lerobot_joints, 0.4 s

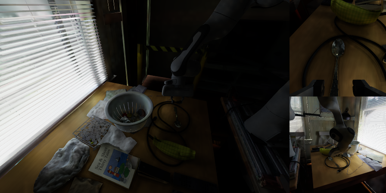R joints -45 36 20 -131 21 142 -104, 418 -125 97, -12 52 -85, 97 23 0, 37. Camera 484 485 607, 19 -75 -63, -97 -26 1
{"j1.pos": -45.2, "j2.pos": 35.9, "j3.pos": 19.9, "j4.pos": -130.9, "j5.pos": 20.7, "j6.pos": 141.5, "j7.pos": -104.2, "grip.pos": 47}

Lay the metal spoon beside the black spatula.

{"j1.pos": -46.9, "j2.pos": 38.1, "j3.pos": 19.5, "j4.pos": -129.1, "j5.pos": 21.5, "j6.pos": 140.3, "j7.pos": -105.0, "grip.pos": 47}
